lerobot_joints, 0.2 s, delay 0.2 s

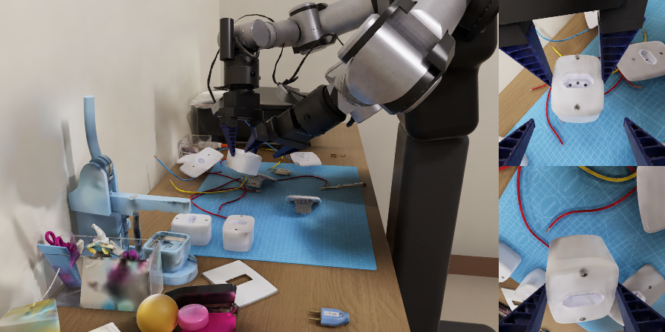R joints -77 -25 60 -72 -81 75 10, 394 58 137, -1 29 -96, -67 -71 -21, 62. L joints -39 68 -76 -141 -13 58 34, 343 96 154, 70 -41 -58, -67 -67 -33, 89. Camera 209 1135 481, 15 -93 -33, -99 -16 0
{"right_j1.pos": -77.1, "right_j2.pos": -25.5, "right_j3.pos": 60.1, "right_j4.pos": -72.1, "right_j5.pos": -80.7, "right_j6.pos": 74.8, "right_j7.pos": 10.4, "right_grip.pos": 60, "left_j1.pos": -38.5, "left_j2.pos": 67.6, "left_j3.pos": -76.0, "left_j4.pos": -140.8, "left_j5.pos": -13.1, "left_j6.pos": 58.4, "left_j7.pos": 34.4, "left_grip.pos": 86}

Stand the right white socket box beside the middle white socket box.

{"right_j1.pos": -77.1, "right_j2.pos": -25.5, "right_j3.pos": 60.1, "right_j4.pos": -72.1, "right_j5.pos": -80.7, "right_j6.pos": 74.8, "right_j7.pos": 10.4, "right_grip.pos": 21, "left_j1.pos": -40.6, "left_j2.pos": 63.4, "left_j3.pos": -75.9, "left_j4.pos": -134.1, "left_j5.pos": -11.6, "left_j6.pos": 56.6, "left_j7.pos": 34.8, "left_grip.pos": 85}
